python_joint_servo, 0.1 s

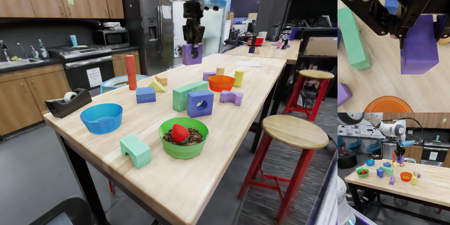R joints -12 12 1 -103 -2 117 -78, 615 -116 175, 1 -3 -100, 93 -37 2, 36. Camera 156 430 276, 65 -58 -48, -67 -74 -2
arm.servo_j([-0.202, 0.211, 0.026, -1.791, -0.029, 2.039, -1.355])
arm.gripper.move(0.036)

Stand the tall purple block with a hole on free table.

arm.servo_j([-0.248, 0.237, 0.010, -1.740, 0.013, 2.000, -1.447])
arm.gripper.move(0.000)
